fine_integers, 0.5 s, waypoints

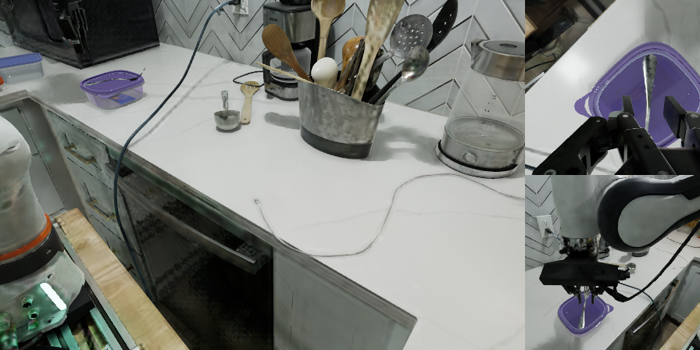R 326 475 168, -1 -1 -100, 59 81 -1, 36. Camera 33 -603 430, 54 61 -58, 74 -67 -2
32642,47497,16827,-9758,-29859,244,3553

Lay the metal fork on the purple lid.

done
